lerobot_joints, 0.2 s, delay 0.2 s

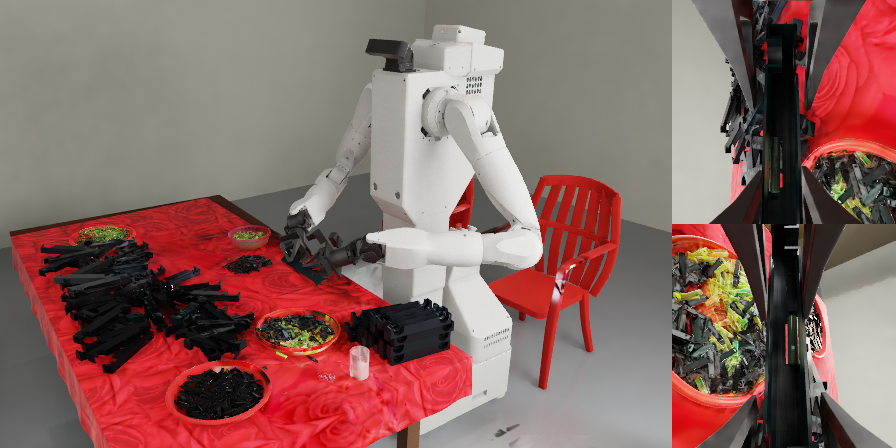R joints -4 -36 37 108 36 5 21, 502 3 167, 55 77 -33, 53 -1 85, 38. L joints -5 38 -27 -115 -39 -2 25, 487 69 175, 62 -67 -39, -53 0 -85, 22. Camera 1347 1508 926, -52 -78 -34, -83 56 0
{"right_j1.pos": -4.0, "right_j2.pos": -35.7, "right_j3.pos": 37.4, "right_j4.pos": 108.3, "right_j5.pos": 35.8, "right_j6.pos": 4.8, "right_j7.pos": 21.3, "right_grip.pos": 42, "left_j1.pos": -5.5, "left_j2.pos": 38.2, "left_j3.pos": -26.8, "left_j4.pos": -115.0, "left_j5.pos": -39.1, "left_j6.pos": -2.0, "left_j7.pos": 25.5, "left_grip.pos": 25}

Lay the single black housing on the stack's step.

{"right_j1.pos": -3.0, "right_j2.pos": -36.8, "right_j3.pos": 36.9, "right_j4.pos": 109.7, "right_j5.pos": 35.5, "right_j6.pos": 4.5, "right_j7.pos": 21.2, "right_grip.pos": 45, "left_j1.pos": -5.9, "left_j2.pos": 38.6, "left_j3.pos": -26.5, "left_j4.pos": -115.1, "left_j5.pos": -38.9, "left_j6.pos": -2.3, "left_j7.pos": 25.0, "left_grip.pos": 0}
